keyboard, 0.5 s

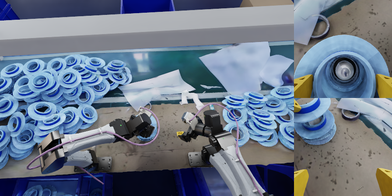R 170 827 282, -67 62 41, 53 0 85, 89. L -36 829 294, 32 81 49, 85 -2 -53, 78. Camera 956, -2 88 48, 100 2 0

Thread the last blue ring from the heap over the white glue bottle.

L> a1 f15 x11
